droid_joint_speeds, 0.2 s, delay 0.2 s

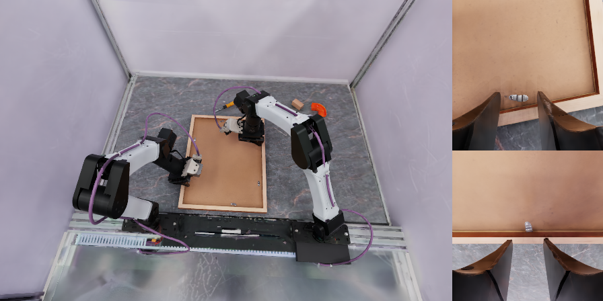R joints 35 132 109 -67 1 -54, 361 -82 47, 0 -1 -100, 100 0 0, 34. L joints -10 80 35 -46 41 89, 169 185 40, -13 -65 -75, -98 18 2, 39. Camera -166 33 910, 48 2 -88, 6 -100 1

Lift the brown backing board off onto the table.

[0.00, 0.02, -0.07, 0.08, 0.02, 0.02, 0.59, -0.01, 0.09, -0.09, 0.18, 0.00, -0.02, 0.53]
